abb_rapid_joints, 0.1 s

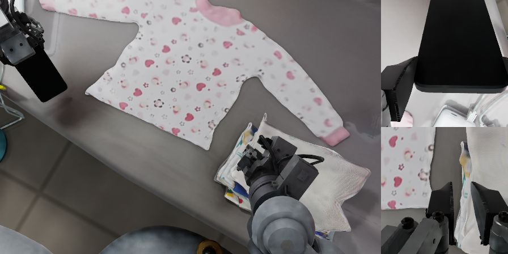R joints -35 60 -32 126 104 -14 80, 364 35 131, 46 31 -83, 0 -94 -34, 17. L joints -14 2 59 -91 -2 -33 79, 315 544 155, -7 -10 -99, -88 48 1, 70. Camera 152 65 1149, 19 10 -98, 47 -88 0
T_ROB_R: MoveAbsJ [-35.2,60.2,-32.3,125.8,103.9,-14.2,80.0], vmax, fine, tool0;
T_ROB_R: g_MoveTo 17.3;
T_ROB_L: MoveAbsJ [-14.5,1.7,59.4,-91.2,-1.6,-33.0,79.0], vmax, fine, tool0;
T_ROB_L: g_MoveTo 70.3;

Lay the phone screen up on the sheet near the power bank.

T_ROB_R: MoveAbsJ [-32.6,60.4,-32.1,127.6,106.7,-13.4,82.5], vmax, fine, tool0;
T_ROB_R: g_MoveTo 18.0;
T_ROB_L: MoveAbsJ [-14.6,7.1,59.1,-104.1,12.2,-28.7,72.7], vmax, fine, tool0;
T_ROB_L: g_MoveTo 54.2;
